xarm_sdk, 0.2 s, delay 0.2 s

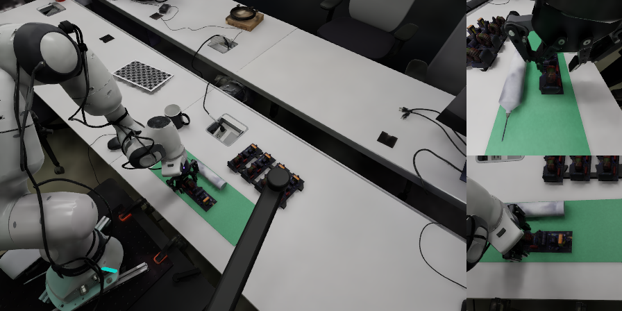R 381 34 45, 1 -20 -98, -100 -1 -1, 66. Camera 145 -435 977, 41 39 -82, 69 -73 0
arm.set_servo_cartesian([380.9, 34.5, 45.1, -179.7, -11.8, -89.7])
arm.set_gripper_position(642)

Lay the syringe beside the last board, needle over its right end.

arm.set_servo_cartesian([380.7, 33.8, 102.3, -180.3, -11.9, -89.6])
arm.set_gripper_position(735)
